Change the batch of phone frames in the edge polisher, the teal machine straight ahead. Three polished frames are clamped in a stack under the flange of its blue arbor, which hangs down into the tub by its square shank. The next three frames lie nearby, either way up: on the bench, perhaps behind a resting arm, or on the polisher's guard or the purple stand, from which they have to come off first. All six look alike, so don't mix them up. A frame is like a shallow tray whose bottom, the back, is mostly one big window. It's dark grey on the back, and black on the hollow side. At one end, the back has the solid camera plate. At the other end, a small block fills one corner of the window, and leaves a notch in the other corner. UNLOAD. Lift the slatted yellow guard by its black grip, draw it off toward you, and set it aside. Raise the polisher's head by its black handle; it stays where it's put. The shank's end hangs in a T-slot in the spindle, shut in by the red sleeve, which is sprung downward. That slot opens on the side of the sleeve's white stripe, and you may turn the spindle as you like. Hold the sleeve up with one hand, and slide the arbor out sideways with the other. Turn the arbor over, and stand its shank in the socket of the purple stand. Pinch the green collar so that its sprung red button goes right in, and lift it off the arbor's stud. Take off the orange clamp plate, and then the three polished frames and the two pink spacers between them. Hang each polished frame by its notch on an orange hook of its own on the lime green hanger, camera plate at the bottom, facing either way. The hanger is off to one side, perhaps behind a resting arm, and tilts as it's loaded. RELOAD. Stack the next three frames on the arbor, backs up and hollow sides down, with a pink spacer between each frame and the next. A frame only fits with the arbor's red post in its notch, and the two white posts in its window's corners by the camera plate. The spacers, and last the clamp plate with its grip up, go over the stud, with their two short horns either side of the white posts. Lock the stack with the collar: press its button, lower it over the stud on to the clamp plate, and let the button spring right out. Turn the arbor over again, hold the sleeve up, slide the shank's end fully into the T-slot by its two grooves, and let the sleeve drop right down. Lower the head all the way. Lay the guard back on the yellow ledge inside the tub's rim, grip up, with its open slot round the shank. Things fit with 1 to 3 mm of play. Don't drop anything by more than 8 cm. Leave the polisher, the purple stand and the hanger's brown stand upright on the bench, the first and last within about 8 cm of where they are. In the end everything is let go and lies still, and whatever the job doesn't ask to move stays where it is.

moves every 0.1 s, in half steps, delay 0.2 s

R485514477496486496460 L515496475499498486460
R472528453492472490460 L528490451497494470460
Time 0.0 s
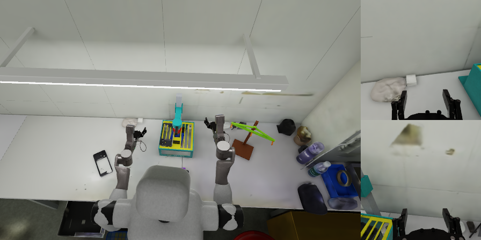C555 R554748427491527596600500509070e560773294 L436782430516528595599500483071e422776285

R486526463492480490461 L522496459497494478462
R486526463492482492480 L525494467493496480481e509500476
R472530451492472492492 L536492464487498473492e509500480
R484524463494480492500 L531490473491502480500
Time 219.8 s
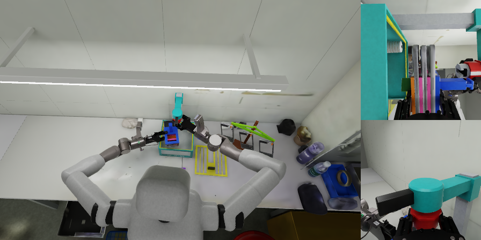C555 R497735418420499560560500580046e604706326 L485768409595501532501400500050e380730328

L505498514500496500490
L502494510
L502490506e502512496
L500490504e502510494
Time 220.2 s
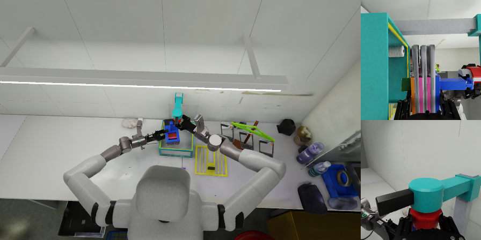C555 R497735418420499560560500580046e604706326 L486769411594502534502400501050e381733327

L500490502
L500494500
L500494502
L500494500
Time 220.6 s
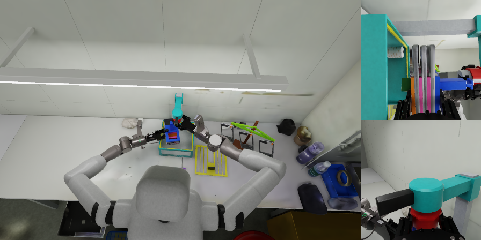C555 R497735418420499560560500580046e604706326 L486768411594501535501400500050e381734327

L500496500
hold
hold
hold
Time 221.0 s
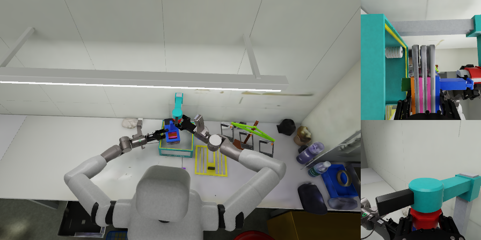C555 R497735418420499560560500580046e604706326 L486768411594501534501400500050e381734327

L506500502
L512500503500498502490
L516500503
L514498501e510524494
L510494502e508528490
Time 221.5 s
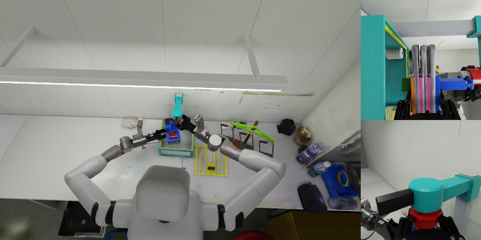C555 R497735418420499560560500580046e604706326 L487768412593501536502400500050e382735326

L506494500
L504498496
L506500494
L504502496e506520490
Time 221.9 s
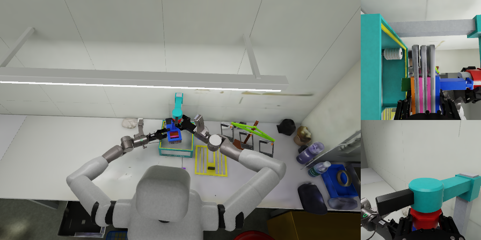C555 R497735418420499560560500580046e604706326 L488767412593501536502400500050e383738325

L504504498e507526488
L504504500
L504506502
L504504504
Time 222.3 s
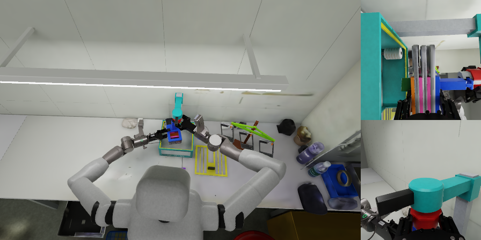C555 R497735418420499560560500580046e604706326 L489768412593501536501400500050e383740324

L504500504
L502498504e510520492
L502494502e510522490
L508496500
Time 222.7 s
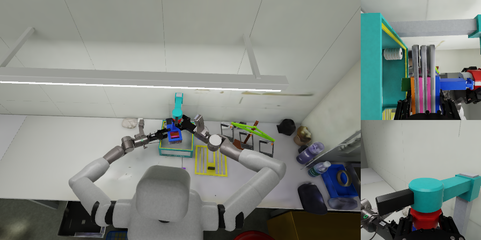C555 R497735418420499560560500580046e604706326 L489768412594501535502400500050e384741324

L512500499
L512500499
L508500498
L504500498e508512494
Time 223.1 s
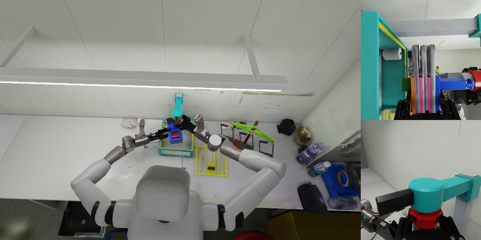C555 R497735418420499560560500580046e604706326 L490767413593501536501400500050e385744323

Le508512496
hold
hold
hold
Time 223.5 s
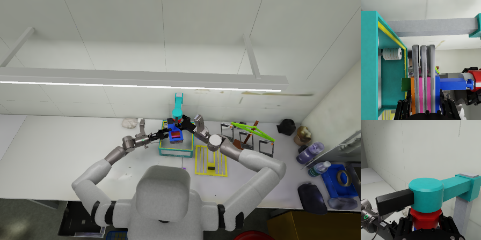C555 R497735418420499560560500580046e604706326 L491768412593501536502400500050e386746322

hold
hold
hold
hold
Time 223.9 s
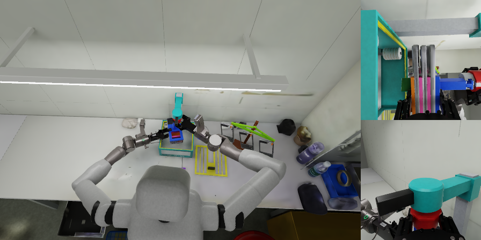C555 R497735418420499560560500580046e604706326 L491767412593501536501400500050e386746322

hold
L510502502
L518502501
L522500503
L522500503e520520499
L514500501e516518497
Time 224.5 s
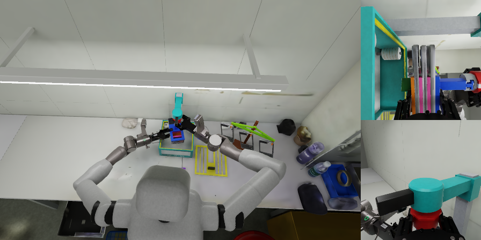C555 R497735418420499560560500580046e604706326 L494768413593501536501400500050e388747323

L506498500
L506500498
L504500498
R500508500 L504500498
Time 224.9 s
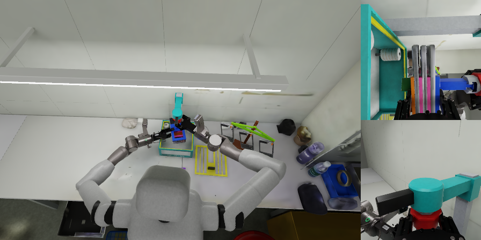C555 R497735418420499560560500580046e604706327 L495768413593501536501400500050e389749323

R500516500 L504500498
R500518500 L504500498
R500512500 L504500498
R500512500 L504500498e512516493
R500514500 L504500498e514520491
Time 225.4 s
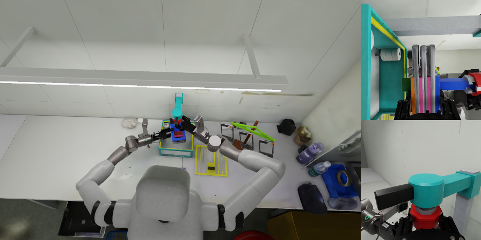C555 R497738418420499560560500580046e604707327 L495768413593501536501400500050e390749322

R500516500 L506500498
R500514500 L506500498
R500508500 L504500498
R500504500 L504500498
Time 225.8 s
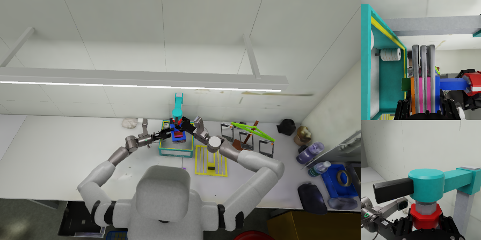C555 R497740418420499560560500580046e603708327 L495768413593501536501400500050e391751321

L504500498
L504500498
L504500498
L504500498
L504500498
L504500498
L504500498
L504500498
L504500498
L504500498
L504500498
R500502500500500498525 L504500498500502498521
R500502500500500498525 L504500498500502498521
R500500500500500500522 L504500498500500500518
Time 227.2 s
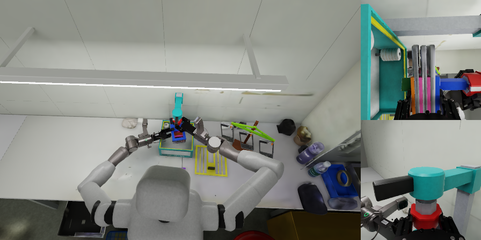C555 R497741418420499560560500580048e603709328 L495768413594501535501400500052e391751321

R500494502502500502506 L498506500
R500496502 L496508500
L494508500
L496506500
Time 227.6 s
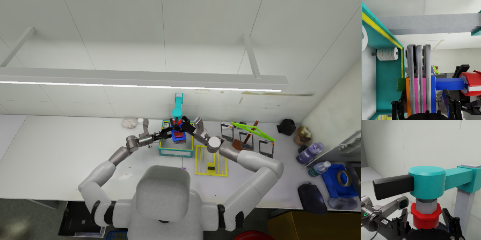C555 R497741418420499560560500580070e603709328 L496766413594500535500400500070e391751321

L500504500
hold
R525500481 L473498489
R548502464 L447496480502500502500
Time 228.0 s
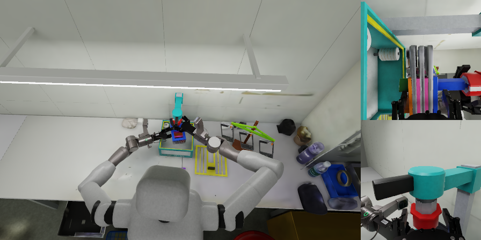C555 R497741418420498560560500580070e604709327 L495767413594501535501400500070e391751321

R562504457498500498500 L433494477506500504500
R539500474 L459494486
R535514476500496496500 L488490497510502506500e496504490
R540530466500490492500 L502484500519504511500e504506498
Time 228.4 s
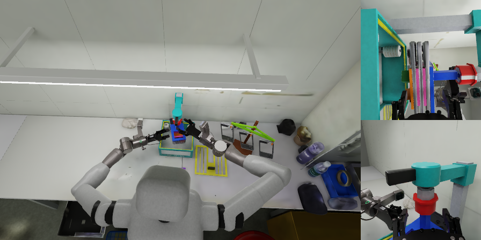C555 R505741411420499560560500580070e609708320 L486767409594501535502400498070e385749317

R556540465498492490500 L504476502521502511500
R537524482498496494500 L504482500512502505500
R535524482498494494462 L502480502514502505460
R539534472498488492462 L502478504521502511460
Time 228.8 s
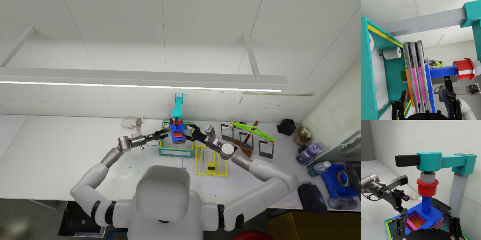C555 R513748405416504555555498584070e613708313 L486764409594504533509401486070e384748316

R553546470498488490474e514510465 L504470504523504513460
R535528482500494494493e509510478 L504478502514502507462
R535532482498494494500 L502478500514502505474
R539538468498486492500 L504476498518504509491
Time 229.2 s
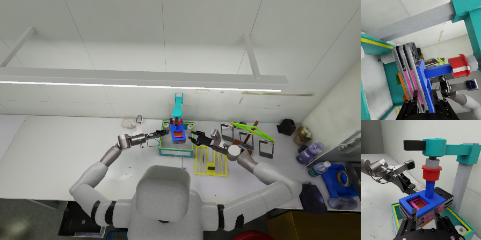C555 R519753399412509548547496588033e615708308 L487761409594507532516404475019e384747317

R552550466496486490500 L504468500523504513500
R535532482496494494500 L504476502516502507500
R533532482498494494500 L504474500514502507500
R537538468498486492500 L504472498519502511500
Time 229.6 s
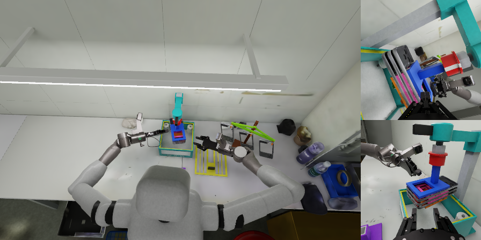C555 R527760393409514539539495592033e616709306 L487758409594509531521409463000e383745318

R548550464496486490500 L504462496525504513500
R533532480498492494500 L502474498514502507500
R531534481496494494500 L502468498514502505500
R537542470496488492500 L504464496521502511500
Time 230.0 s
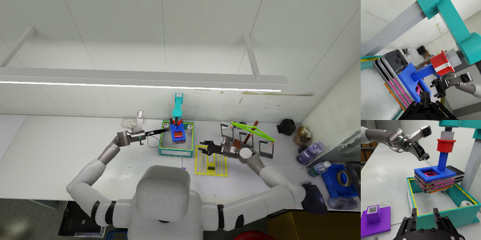C555 R534768387407520531530495595033e616709304 L488752408594512531527417452000e381743319

R546550464496486492500 L506454494525504511500
R529532481498494494500 L504468496514502507500
R529534481498496494500e500514496 L502464496514502507500
R537542470496490494500 L504456492521502511500
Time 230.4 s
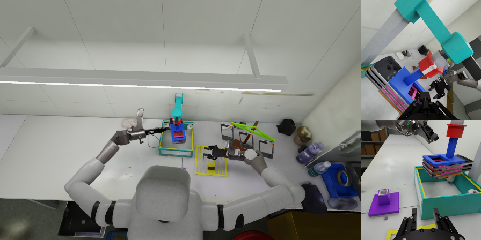C555 R541775382406524523522496597033e616710305 L489747407594515531531425442000e380741319

R546552466496490494500 L506444490525504511500
R527532483498496496500 L504462494514502507500
R527536481496496496500 L504460494514502507500e500496504
R535544472496492496500 L505452488520502509500e500494504
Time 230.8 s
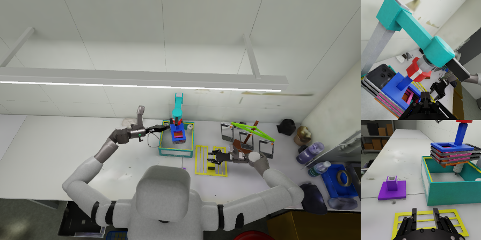C555 R548783376406528517516497599033e616713305 L490739405593518531535435432000e379738320

R544556466496492494500 L509436486524504509500
R527536479 L506460490514502507500
R527536479496498496500 L506458494514502507500
R533544472498496498500 L510452490521504511500
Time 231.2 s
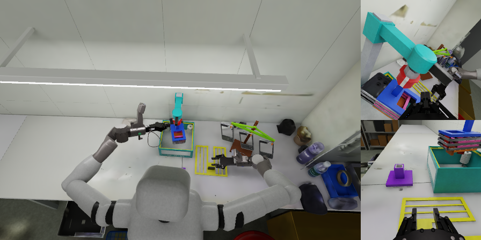C555 R555791371406531511511498599033e615716307 L491731403593520532537446424000e378736321

R542556466496496496500 L513438487525504511500
R527538477496496496500 L508458492516502507500
R510516492 L512460493518504509500
L518458495525504511500
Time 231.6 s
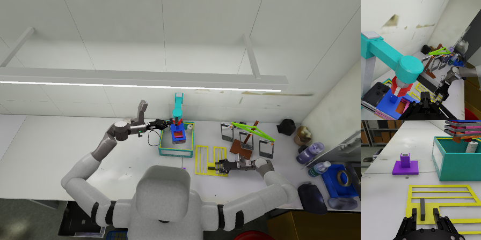C555 R560798366406533508508499600033e614718308 L493724401592522532539458418000e378733323

L522454491522506509500
L522468495520506509500
L522474501522506509500
L522478499520506509500
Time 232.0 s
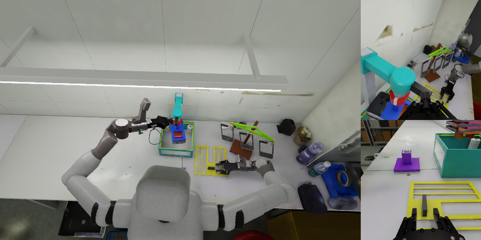C555 R561800366406533507508500600033e613719308 L495717400591524533539473412000e379731326

L514484499514504505500
L512488501512504503500
L514494505512504505500
L516494505514504505500
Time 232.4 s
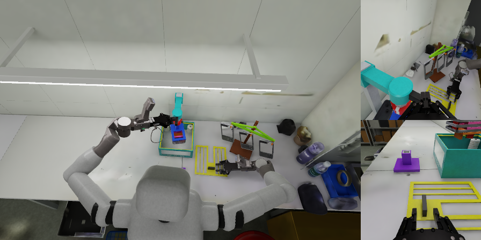C555 R561799366406533508508500600033e613719308 L499714401591525534538487408000e381729330

L516492505514504505500
L516492505514504507500
L510492504508504504500
L506494500e506506504
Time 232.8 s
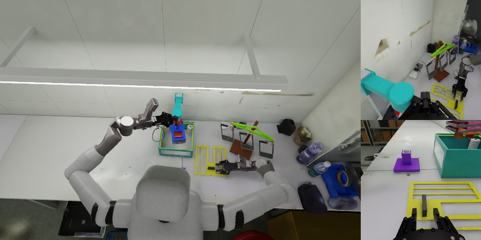C555 R561799366406533508508500600033e613719308 L501714402590526534536497407000e383728332

Le506508502
L502496498
hold
hold
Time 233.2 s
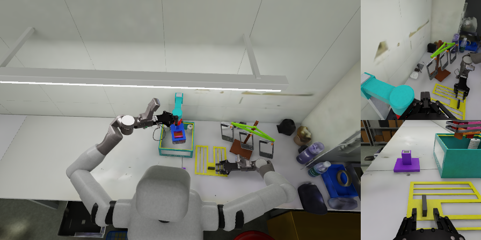C555 R561800366406533508508500600033e613719308 L502713402590527533535499406000e384728333

R484512501 L500526498
R466522502 L500554498
R464522500 L498574498
R472516499 L500570498
R480514501 L498574498
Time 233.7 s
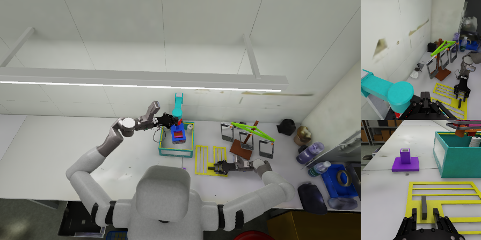C555 R557803366406533508508500600033e612720310 L502720402591525533534500406000e383731330

R480514499 L498576498
R488510499 L498552498
R494504498 L498546498
L498542500
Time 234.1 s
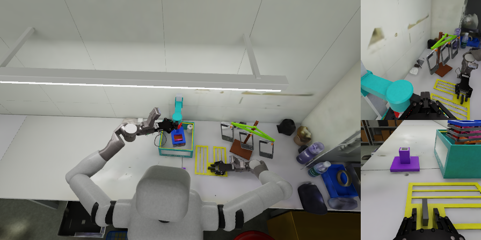C555 R553805366406533508508500600033e611722311 L502730402591525533534500406000e382734328

L496550500
L496536500
R500500500500500500468e504506492 L496528500e504514492
R500500500500500500468e504506490 L498528500
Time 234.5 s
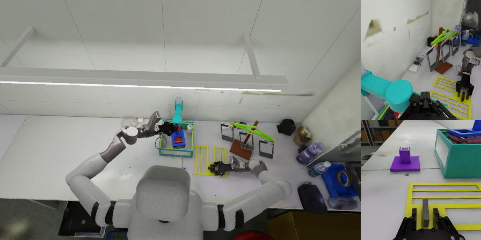C555 R553805366406533508508500600033e611722311 L502737402591525533534500406000e382736326

R502498500500502500480 L498528500
R500500500500500500491 L498524500
R500500500500500500491 L500524500
R500500502500500500491 L500526500
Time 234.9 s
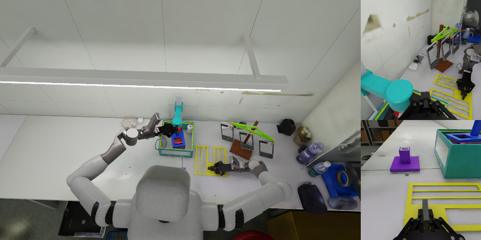C555 R553805366406533508508500600010e611722311 L502740402591525533534500406000e382737325

L498526500
L498520500
L498514500
L500510500
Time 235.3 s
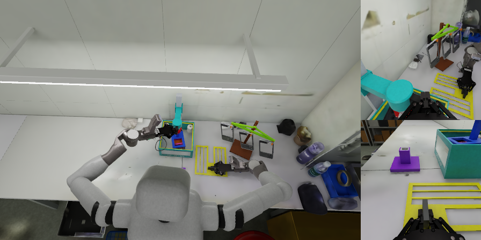C555 R553805366406533508508500600010e612722310 L502744402591525533534500406000e382738324

L500510500
L498510500
L498510500
L498510500
L498510500
L498510500
L498510500
L498510500
L498510500
L498510500
L498510500
L498510500
L498510500
R500470500 L498510500
R500440500 L498510500
R500448506 L498508500
R498476506 L498508500
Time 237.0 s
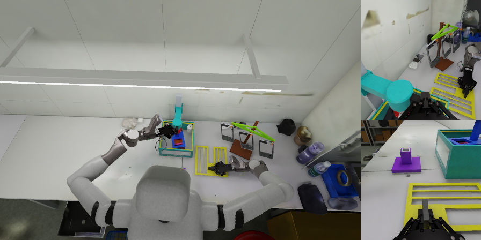C555 R553803365406534507508501600010e612721309 L502744402591525533534500406000e382738324

R496496502 L498510500
R498498502 L498510500
R498498502 L498510500
R498498502 L498508500
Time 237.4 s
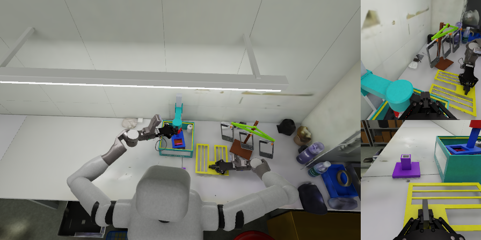C555 R553798366406533508508500600010e615717306 L502744402591525533534500406000e382738324

R498498502 L498508500
L498510500
L498510500
L498510500
L498510500
L498510500
L498510500
R500452494510500510491 L498486500
R499404486519498519491 L498462500
R483410489517498515491 L500462500
R460436494510498508491 L500468502
R446446492508496506491 L500484502
R466464496506498504491 L500484502
